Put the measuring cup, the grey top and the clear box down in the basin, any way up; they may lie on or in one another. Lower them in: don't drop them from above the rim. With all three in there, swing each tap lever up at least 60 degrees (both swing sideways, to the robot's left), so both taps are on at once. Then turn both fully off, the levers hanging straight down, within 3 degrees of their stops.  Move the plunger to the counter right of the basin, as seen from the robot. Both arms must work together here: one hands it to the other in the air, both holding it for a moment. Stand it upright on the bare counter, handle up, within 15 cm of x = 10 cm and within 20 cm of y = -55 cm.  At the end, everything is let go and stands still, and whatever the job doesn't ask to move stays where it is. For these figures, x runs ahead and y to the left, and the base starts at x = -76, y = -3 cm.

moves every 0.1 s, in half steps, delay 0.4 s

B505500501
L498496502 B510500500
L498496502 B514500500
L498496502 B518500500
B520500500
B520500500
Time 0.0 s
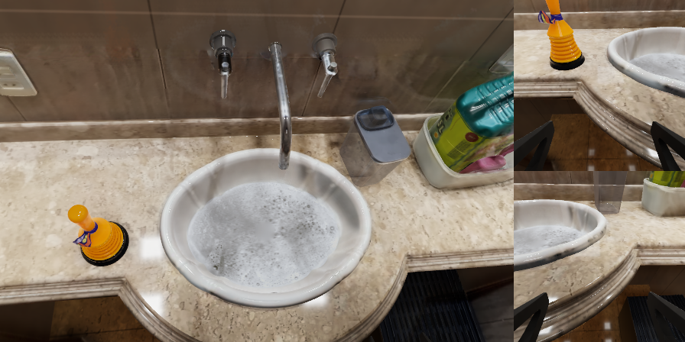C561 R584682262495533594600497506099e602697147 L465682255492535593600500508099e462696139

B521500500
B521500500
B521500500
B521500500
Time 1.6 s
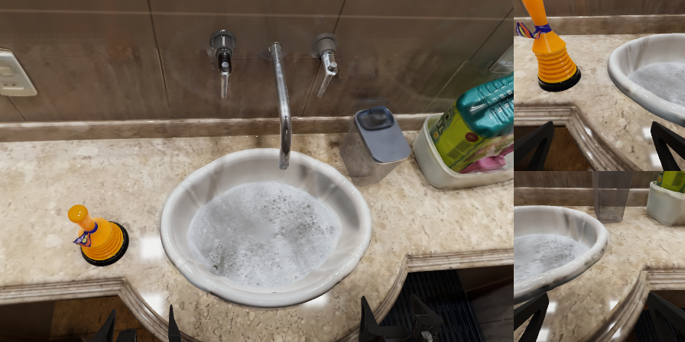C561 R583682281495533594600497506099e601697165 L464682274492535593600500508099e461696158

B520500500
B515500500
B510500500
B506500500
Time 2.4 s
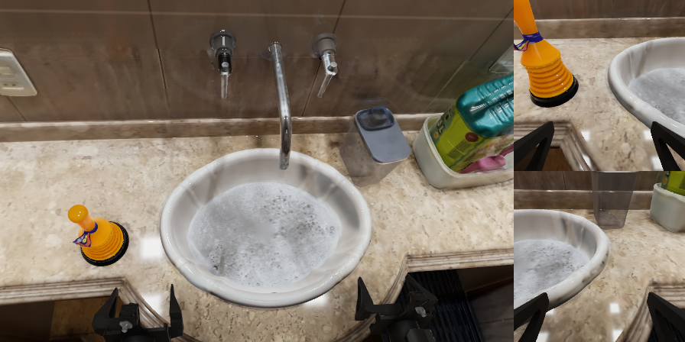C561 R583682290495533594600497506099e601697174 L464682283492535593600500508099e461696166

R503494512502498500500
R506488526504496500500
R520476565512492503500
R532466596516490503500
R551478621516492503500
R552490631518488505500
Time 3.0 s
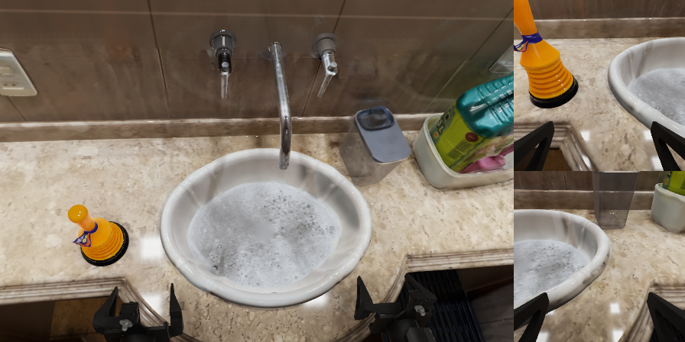C561 R582682291494532594600497508099e601696176 L464682283492535593600500508099e461696167

R552512633514488505500
R556520632512492505500
R533522614506496504500
R514524595
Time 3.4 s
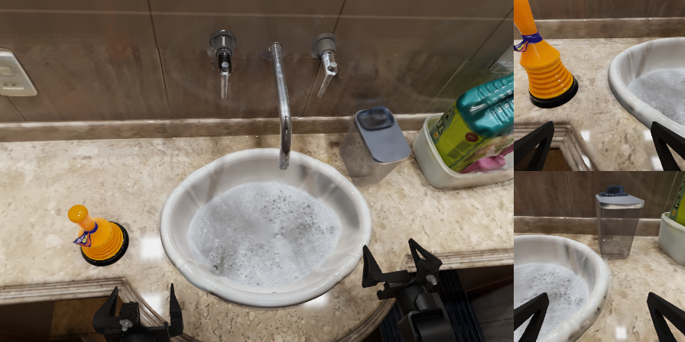C561 R585674309483518597598499518099e608693191 L464682283492535593600500508099e461696167

R492520562498500500500
R493514542
R495512520
R493506512
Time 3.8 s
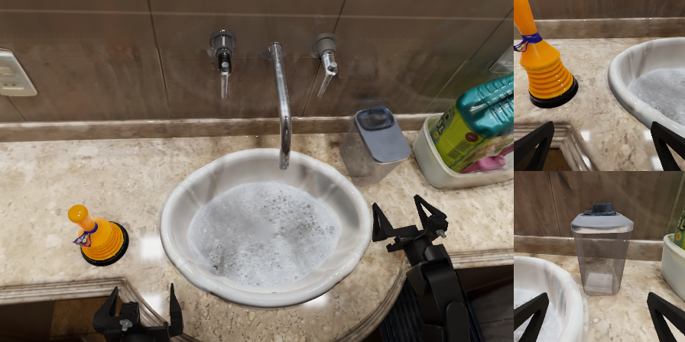C561 R593674332477507597597500523099e614686209 L464682283492535593600500508099e461696167

R496500506
R496498506
R496498506
R496498506
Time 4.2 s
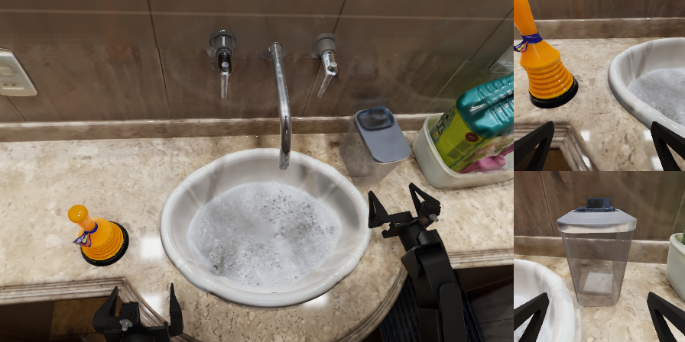C561 R593676338477508597597500523099e613683215 L464682283492535593600500508099e461696167

R496498504
R496498502
hold
hold
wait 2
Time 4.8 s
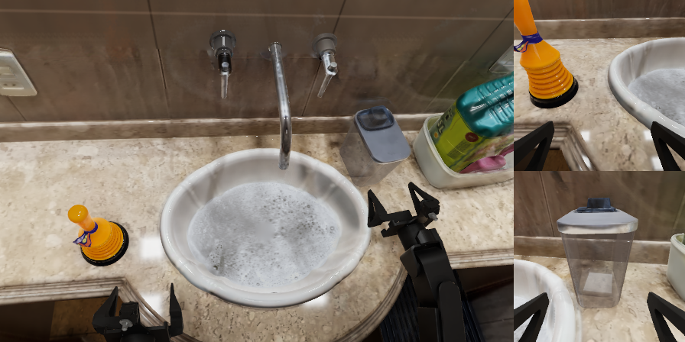C561 R592676339477508597597500523099e613683216 L464682283492535593600500508099e461696167

R495500516
R490498529502498500500
R485498545
R485502549
R487508545500500502500
R490512537
R494516534
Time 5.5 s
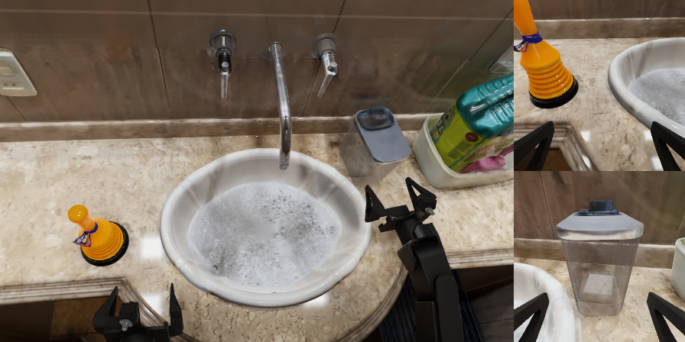C561 R591675343476506597597499524099e612681220 L464682283492535593600500508099e461696167

R494514534
R494508536500500500500
R494506538
R498512530
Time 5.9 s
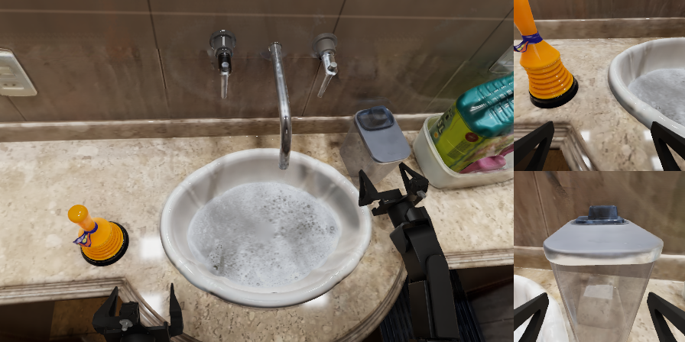C561 R588675351476504597597499524099e610676228 L464682283492535593600500508099e461696167

R499512524
R499512510498500502473
R500510502498500502473
R500506498500500500483
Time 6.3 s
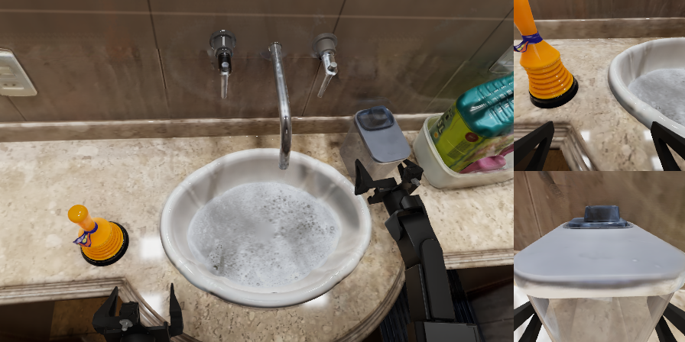C561 R587675358476503597597499524099e608672234 L464682283492535593600500508099e461696167

R500506498500500500483
R500506498500500500483
R499474490
R497442484
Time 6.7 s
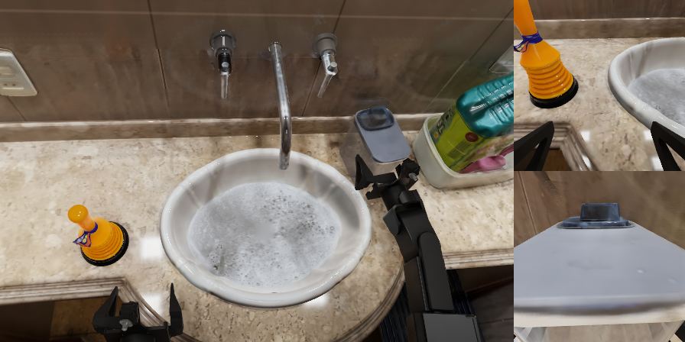C561 R587676361476504597597499524090e608669237 L464682283492535593600500508099e461696167

R495412480
R499402476510500505490
R501426484510500505490
R503454490510502505490
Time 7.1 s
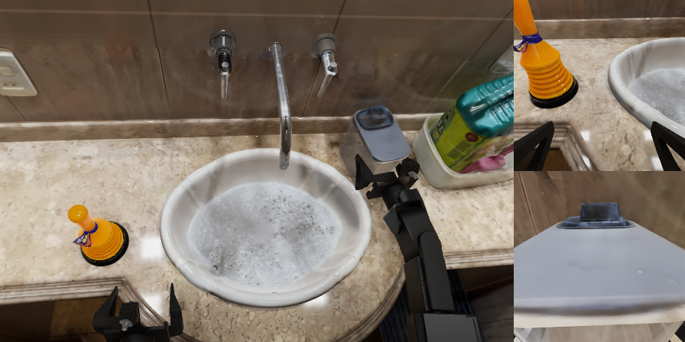C561 R586674360476507597597498524090e608669237 L464682283492535593600500508099e461696167

R506482494506502504490
R504486494506500504490
R504486494
R504488494
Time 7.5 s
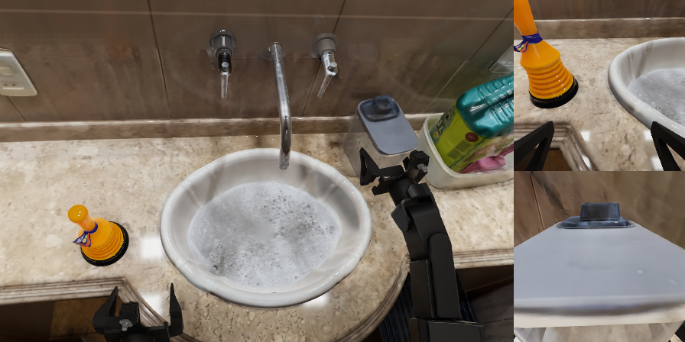C561 R585663358476507597597498525090e608671235 L464682283492535593600500508099e461696167

R504488494
R502492496
R502494498
hold
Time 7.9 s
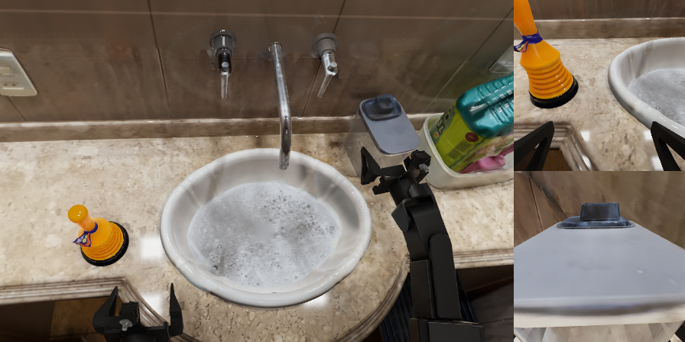C561 R585662358476505597597499524090e608671235 L464682283492535593600500508099e461696167

hold
hold
R491496489496500500490
R479496479494500498490
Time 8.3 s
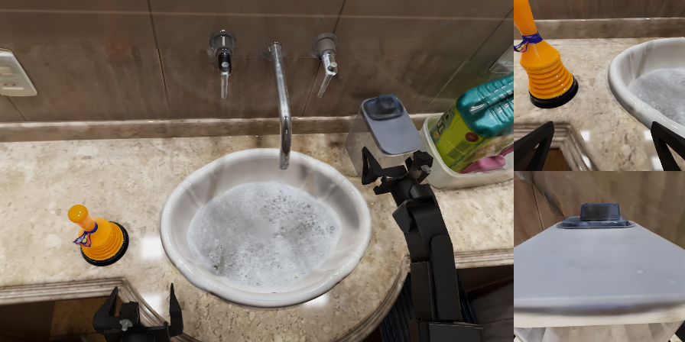C561 R585661357476504597597499524090e608671235 L464682283492535593600500508099e461696167

R449486451490500497490
R420480429482500495490
R393470409482498495490
R388464403481498491490
R385486409475498488490
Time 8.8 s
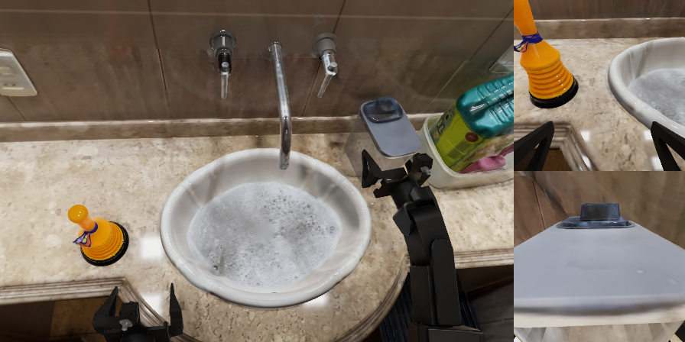C561 R584662354478510597597499523090e606674233 L464682283492535593600500508099e461696167

R387514419467496488490
R403556444457496487490
R422580465455496487490
R437596484453498485490
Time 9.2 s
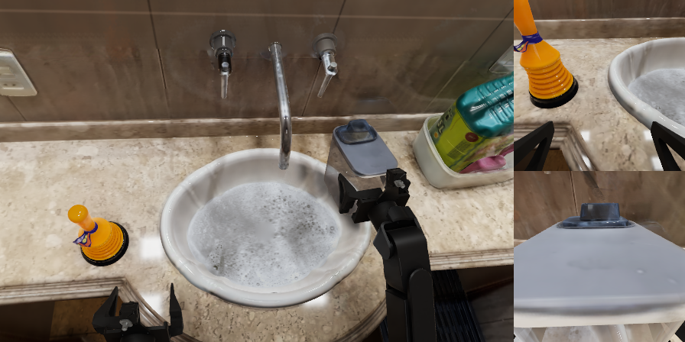C561 R567662337481531593598500521090e597682226 L464682283492535593600500508099e461696167

R442612493447498483490
R442602502447496483490e479464553
R445582517451496483490e482448569
R451574521451492481490
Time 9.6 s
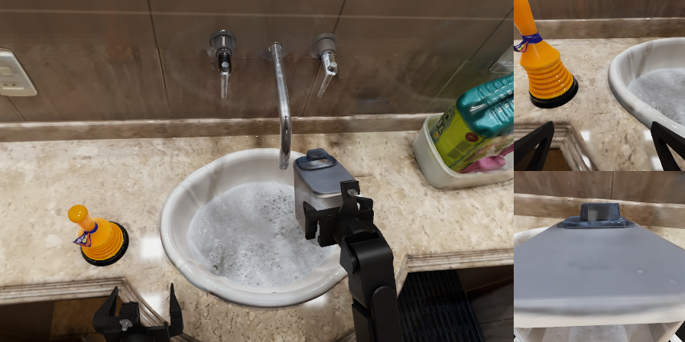C561 R551673326483559579598499522090e586684226 L464682283492535593600500508099e461696167

R459578520447496481490
R459572514449496483490
R459558510451494485490
R477544509461496486490e474416569
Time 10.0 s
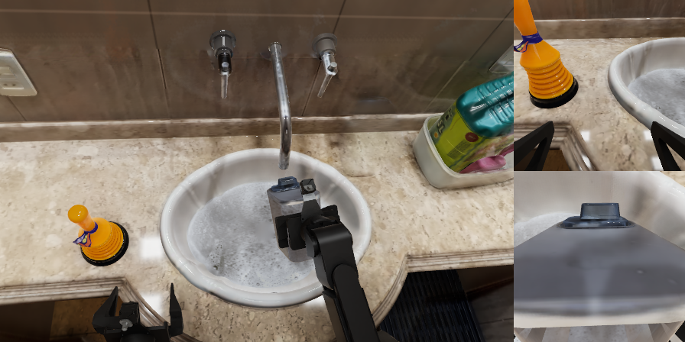C561 R541693324489585552597498524090e581678233 L464682283492535593600500508099e461696167

R488536507471498486490e480418559
R504530504481498485490
R504526500485500491490
R502512500490500493490
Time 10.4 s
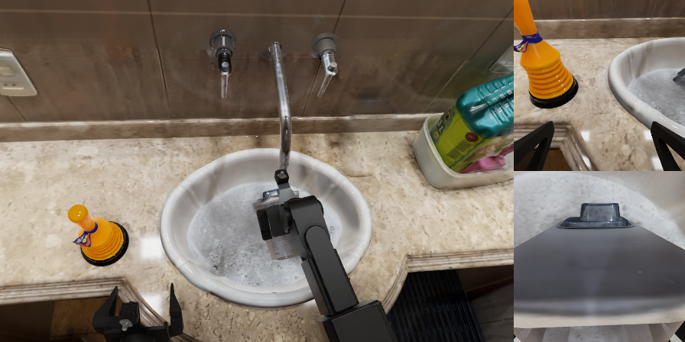C561 R534705326495597522596499527090e574666245 L464682283492535593600500508099e461696167

R502500500494498496490
hold
hold
R504500500
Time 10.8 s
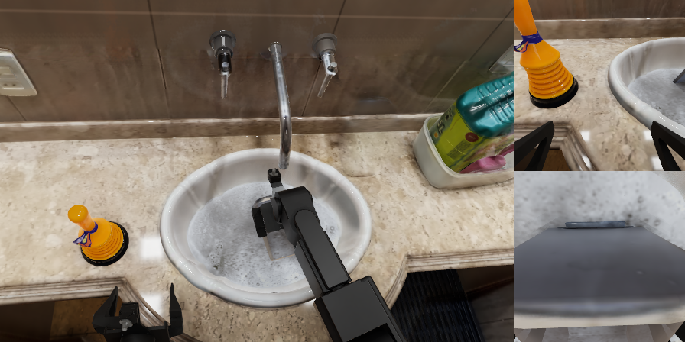C561 R533710327500599511596497528090e571656252 L464682283492535593600500508099e461696167

R504500500
R504498502
hold
hold
hold
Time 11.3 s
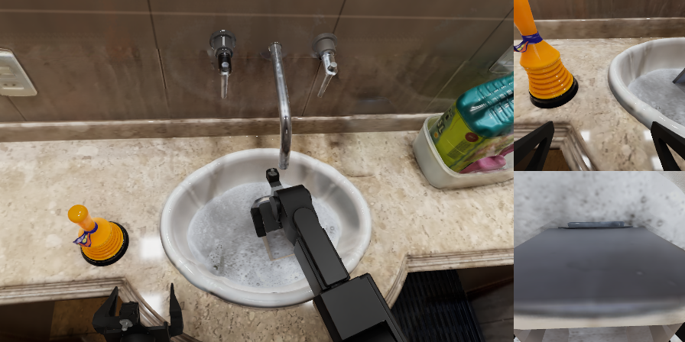C561 R533710327500600510596497528090e571655253 L464682283492535593600500508099e461696167

hold
R502500500500502498514
R502500500500502500511
R500500500500500500510
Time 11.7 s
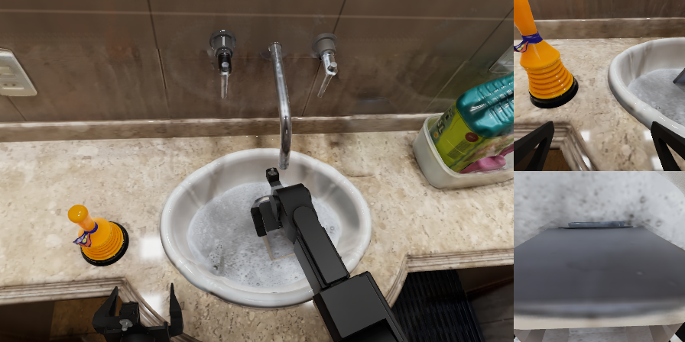C561 R533710327501600509596497529090e570654253 L464682283492535593600500508099e461696167

hold
hold
hold
hold
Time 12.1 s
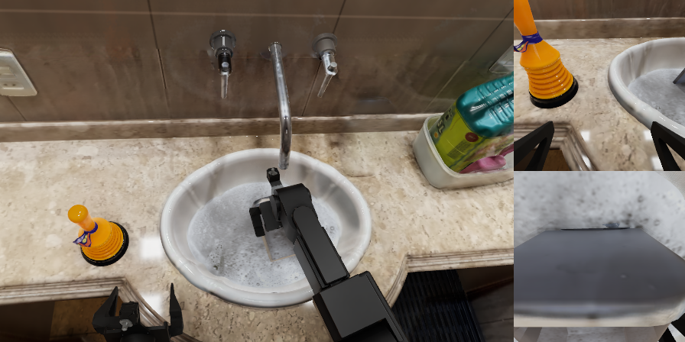C561 R534710327501600509596497528098e570654254 L464682283492535593600500508099e461696167

R500492498506500502500
R500482498512500503500
R496458498529498510500 L510490507
R509454489539498510500 L519478515502500500500
R523434485549498513500 L546446537510500501490
R529410488555498515500e578564445 L569424550512500499490
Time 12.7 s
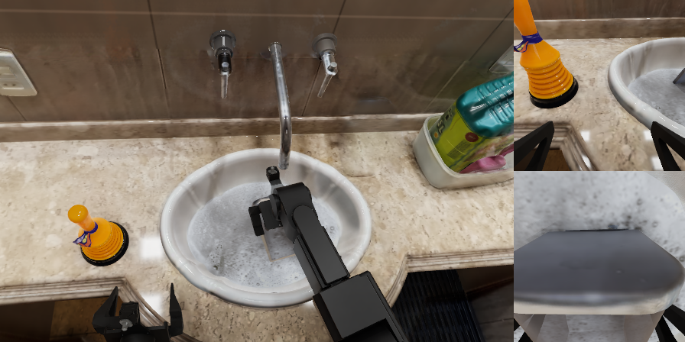C561 R533708328500599511596497528099e571656252 L464682283492535593600500508099e461696167

R565398488549500517487e597544454 L594406566514504495486
R597404482537498512487 L594398570516502497491
R594398496535502514482 L587404582514502499487
R571386513537504516490 L584418591512504497492e534468622
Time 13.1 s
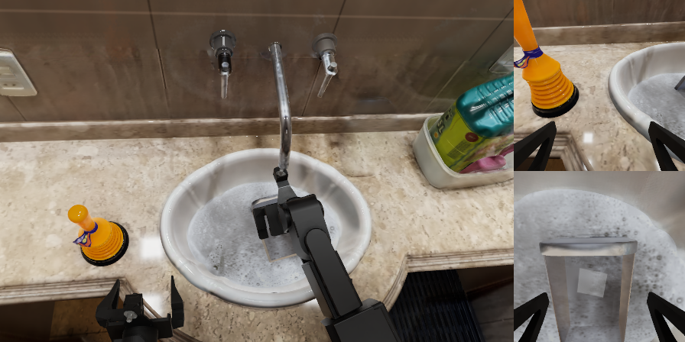C561 R534697327492593536596497527099e579668244 L466677287490533594599503510092e463696174

R536370532537500514487 L571428607510502499489e516454625
R513366543537498512493 L563438614508502502493
R500354562537500510489 L553448623506502500490
R500356570535500510493 L551458627506502500494
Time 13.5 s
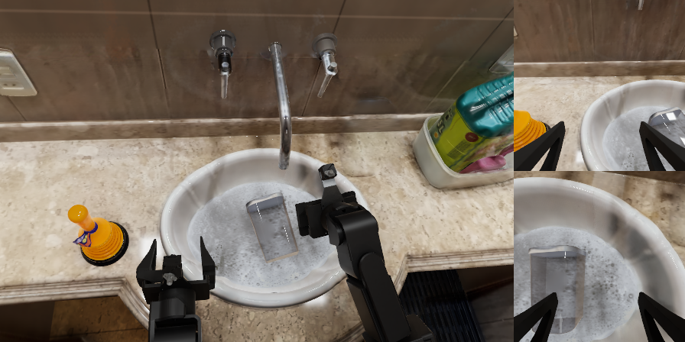C561 R551677328486579560597498526078e595672239 L482656302490523597600500510074e473694196

R489382584527500510490 L540466631504502500492e502420606
R487414591519502509494 L536474630500502500495e496412602
R477444585512500507493 L533478612500502506494
R478460573506500504500 L518490595498500502500
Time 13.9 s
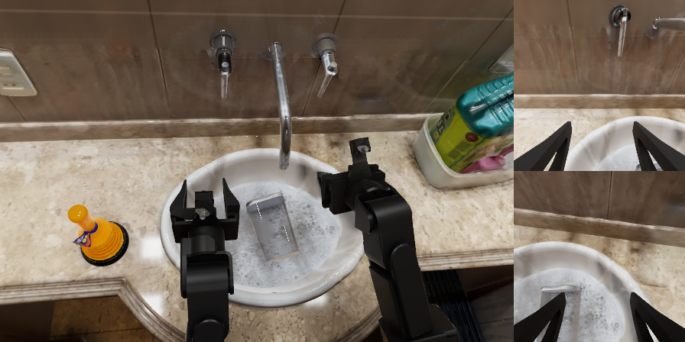C561 R554651338480559578597498526063e597666244 L491641324491513599600500509061e476683220

R487482551502500504500 L518504563
R490494533 L522514541494502500500e498464528
R495508514 L517510519e495480514
R496508504 L516504507
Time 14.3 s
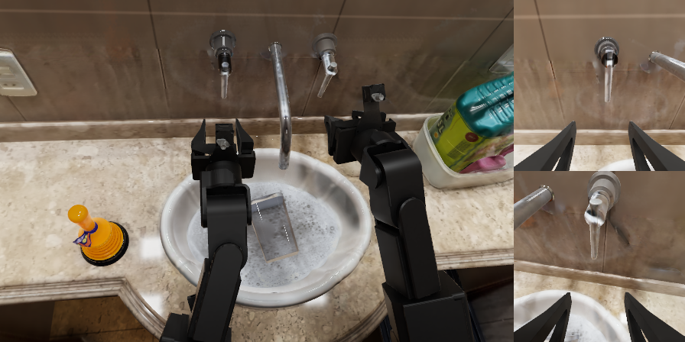C561 R551631355478544587597498525052e594652254 L496631348491507599600500509052e477668238

R496502500 L500504500
R494502500 L500506500
R496502500 L500504500
L500506500
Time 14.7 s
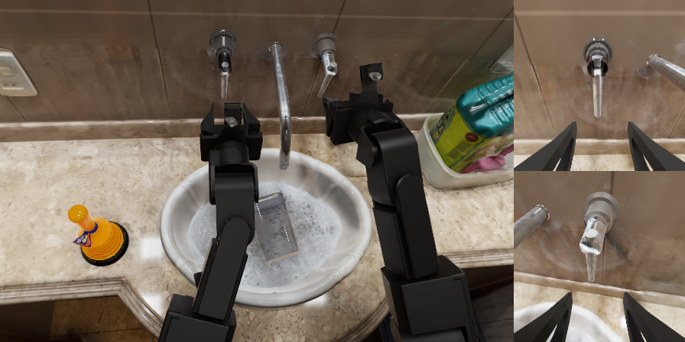C561 R550629361478543588597498525051e592646257 L499632355492509599600499508052e478662243

L500504500
L500504500
hold
hold
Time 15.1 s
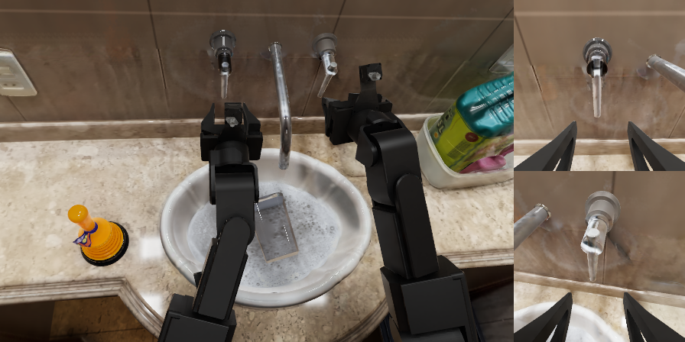C561 R550629361478543587597499525051e591646258 L499632355492509599600500508052e477661243

R493506512 L497502514
R488512525 L494502528
R486518537 L491502546
R483522545 L491496554
R485526543 L489500549e492448532
R488528537 L491506544e492452528
R492524526 L492506530
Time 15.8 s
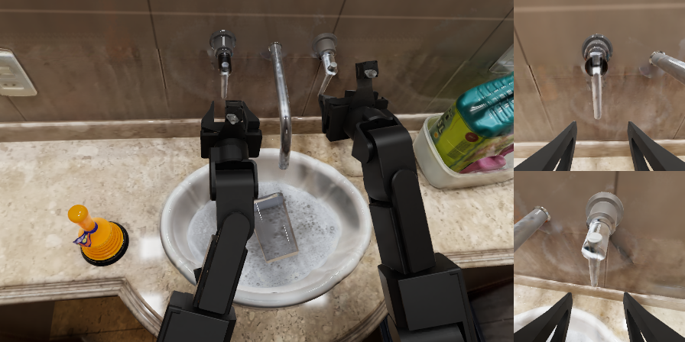C561 R548630364477542588597500526051e590644259 L499633358492508599600502508052e477659245

R495518516 L495508520
R498510506500500498460 L499504510500500498460
R498504502500500498460 L502500504500500498460
R498502500500500498470 L504494502500500496470
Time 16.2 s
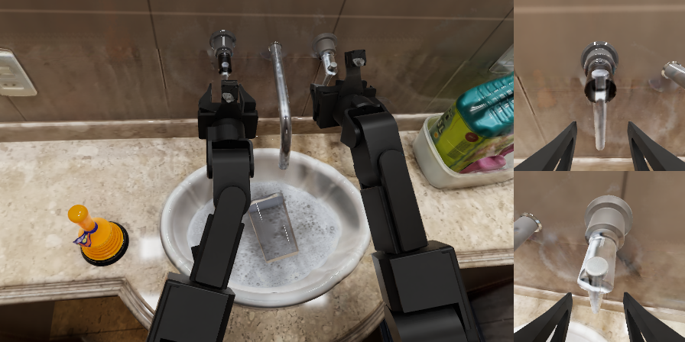C561 R546633372477542588597500525051e586638262 L497632367492508599600501508052e476651250

R498502500500500498490 L506492500500502496490
L504492500
L504492500
L504492500
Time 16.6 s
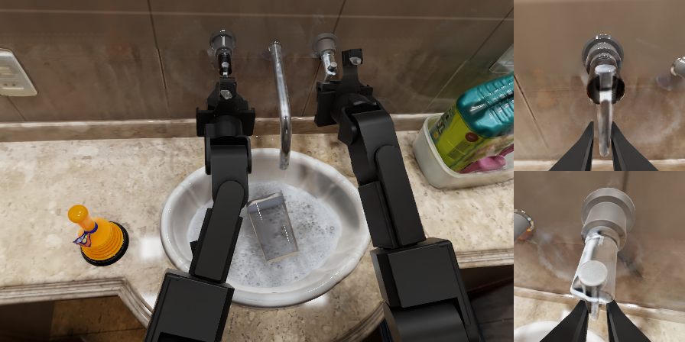C561 R545635373477542588597501525013e585636262 L496634369491509599600502508013e476649251

R498502500500500506504 L502492500500500508504
R494502500499500516500 L498492500499500516500
R486500499498500534500 L486490499500500536500e464480506
R476498499497500548500 L480488499499502550500e451476507
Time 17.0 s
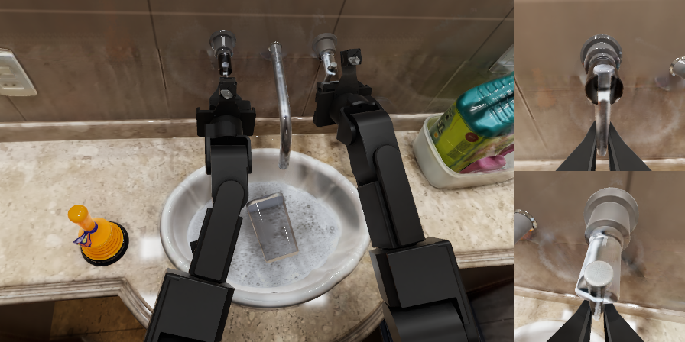C561 R545635373477543587597501525010e585636262 L497634369492509599600501508010e476649251

R474496498497502552500 L478484499497502558500
R474494498497502552500 L480484499497502554500
R476492497497500554500 L484482499499502554500
R476490497495500554500e484516493 L484480499497502556500
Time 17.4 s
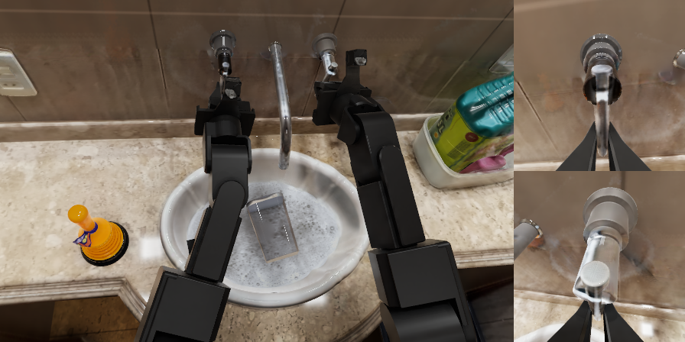C561 R543634373471541587596513526010e584637262 L495634369490510599599511509010e474648251

R478488497495500552500e484514493 L488478499497502556500
R480488499497500548500 L490478499497502556500
R480484499497500554500 L492476500497502556500
R482482497495502552500 L494476500497504554500
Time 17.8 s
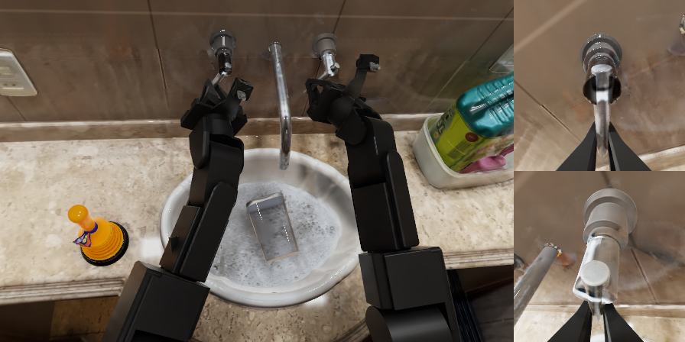C561 R538632373456528586581553524010e580642260 L490632368486508599585553507010e464643252

R484482497495502550500 L498476502497504554500
R484480497497500550500 L500476500497502554500
R488486497498500538500e490506495 L504482500498502538500
R486492497499500524500e498502498 L506488500498502526500
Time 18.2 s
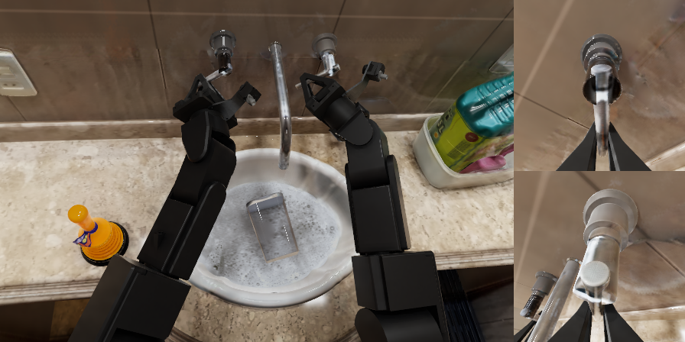C561 R535629373449514585559577523010e576644259 L486629368484506598562578506010e457637253

R492500498 L508492500499502514500
R492502498 L510496501500504506500
R492502498 L510498501
R492502498 L510498501
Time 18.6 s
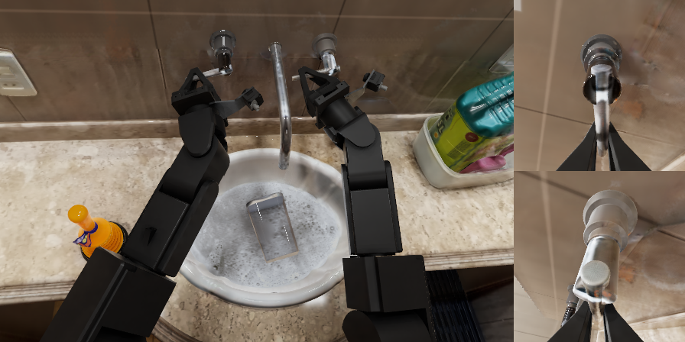C561 R533624372448497585527594519010e572646258 L484625368482503598532595503010e453630253

R492502498 L510498501
R492502498 L510498501
R492502498 L510498501
R492502498 L510498501
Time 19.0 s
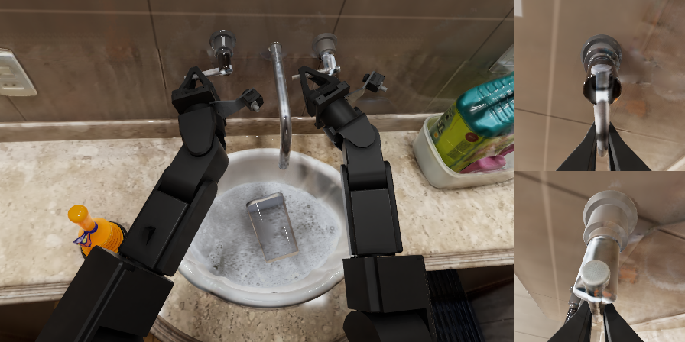C561 R533624372448497585525595519010e572646258 L484624368483502598529596503010e452629253

R492502498 L510498501
R492502498 L510498501
R492502498 L510498501
R492502498 L510498501
R492502498 L510498501
R494506498501498488500 L512502501500502494500
R496512498501498478500 L512506501501502484500
R500518498504500460500 L514516501502502464500
R504522498505500448500 L516522501503502448500
R510524499505500444500 L520522501503500444500
R512522499505498442500e541480510 L522520501503500444500
R516522499505498442500e541478510 L524518501505500444500
R518520499505498440500 L526516502505500444500
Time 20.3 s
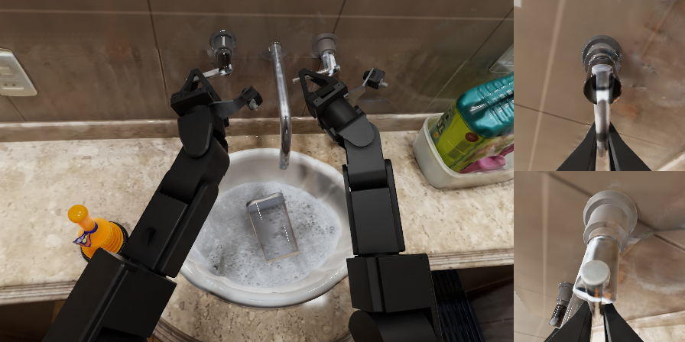C561 R534626373449504586542588521010e575645259 L484626368484504599543590504010e454632253

R520518501505500442500 L528512502503500442500
R522516501505500442500 L528510502503502442500
R524512501505500442500 L528506502505502444500
R526512499505500444500 L528504502505500444500
